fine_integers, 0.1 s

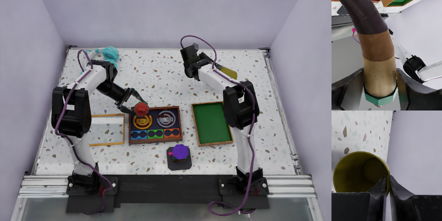R 511 -238 144, 63 -66 -40, 14 -41 90, 6. L 267 111 174, -30 -79 -54, 76 -54 36, 49. Camera -170 24 964, 48 -1 -88, 0 -100 1
51130,-23763,14402,19492,5825,6021,631,26718,11066,17437,21014,8449,-8459,4925

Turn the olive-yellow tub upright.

50023,-26901,15602,22227,5029,7567,0,26716,11068,17426,21012,8462,-8474,698
